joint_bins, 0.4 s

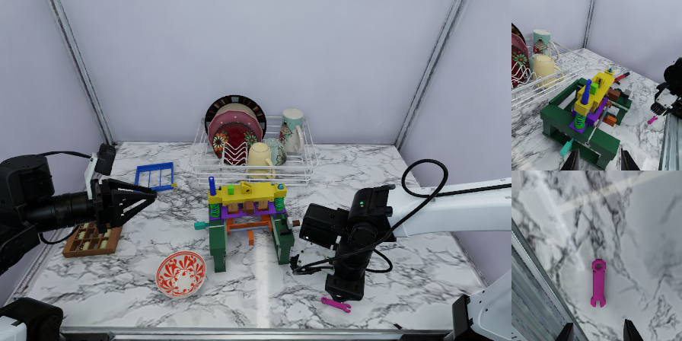R joints 64 88 56 -59 0 -6, 106 -178 73, -1 -1 -100, 94 -34 -1, 37. L joints -16 36 28 -8 44 -5, 201 220 258, 48 -86 -19, -82 -51 25, 32. Camera -186 11 652, 77 -1 -64, 0 -100 2

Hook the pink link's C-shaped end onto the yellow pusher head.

127 134 123 135 128 128 103 128 128 128 128 128 128 90
